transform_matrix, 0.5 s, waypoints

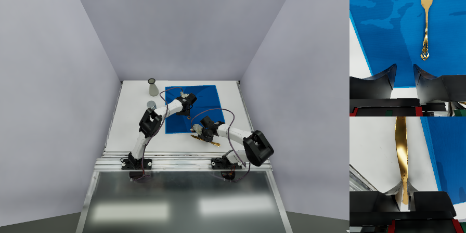R 170 -190 15, 10 21 -97, 93 -38 1, 11. L 366 -16 70, 47 2 -88, -3 -100 -4, 43. Camera -181 43 972, 50 0 -86, 0 -100 0
right matrix: 0.365 0.926 0.097 0.170 0.903 -0.377 0.206 -0.190 0.227 0.012 -0.974 0.015; gripper: 0.011
left matrix: 0.883 -0.028 0.468 0.366 -0.043 -0.999 0.022 -0.016 0.467 -0.040 -0.884 0.070; gripper: 0.043

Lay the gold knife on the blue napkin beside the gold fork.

right matrix: 0.356 0.930 0.091 0.170 0.902 -0.368 0.226 -0.187 0.243 0.002 -0.970 0.015; gripper: 0.000
left matrix: 0.877 -0.203 0.436 0.303 -0.183 -0.979 -0.088 0.035 0.445 -0.002 -0.896 0.096; gripper: 0.044
